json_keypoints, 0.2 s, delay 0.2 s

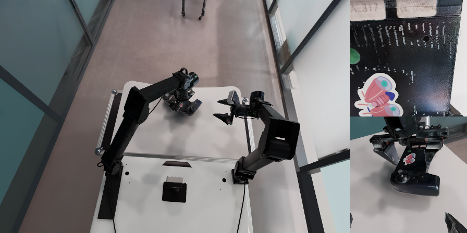R 303 -191 128, 25 90 -35, 94 -32 -14, 86. L 368 -14 40, 8 -3 -100, 81 -58 9, 80. Camera -174 5 920, 47 2 -88, 6 -100 1
{"right": {"points": [272.6, -298.9, 169.6, 253.1, -173.9, 135.0, 352.8, -207.6, 120.2]}, "left": {"points": [358.5, -10.3, 159.8, 408.9, -43.4, 44.6, 327.9, 14.5, 36.0]}}

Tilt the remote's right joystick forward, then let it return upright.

{"right": {"points": [272.1, -298.8, 169.7, 252.0, -173.4, 135.3, 353.0, -207.6, 120.2]}, "left": {"points": [391.5, -27.6, 154.8, 435.2, -25.1, 39.2, 376.5, -21.0, 32.3]}}
